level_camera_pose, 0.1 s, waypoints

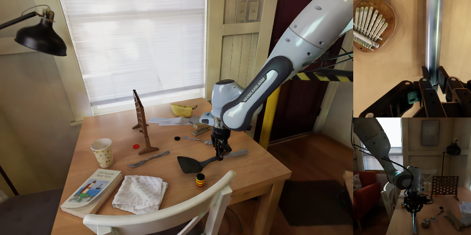R 160 556 654, 0 100 0, 32 0 -95, 18. Camera 584, -3 47 88, 100 6 0
R540639414500600500532500405018

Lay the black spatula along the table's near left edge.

R540639414501600500531500405000
